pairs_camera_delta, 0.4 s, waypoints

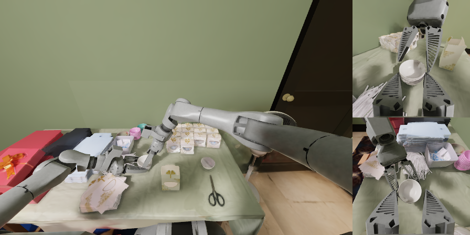R -169 235 693, -50 76 42, 1 -47 88, 92. L -194 272 702, 76 27 60, 47 41 -78, 80. Base. Camera 599, 0 -89 -46

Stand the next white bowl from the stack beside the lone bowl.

R: position x=-1 y=+5 z=+2 grip=-11 | L: position x=+0 y=-1 z=+0 rotation rx=-0.3 ry=+0.2 rz=+0.2 grip=-4 | base forward=+0 left=+0 turn_left=+0.0
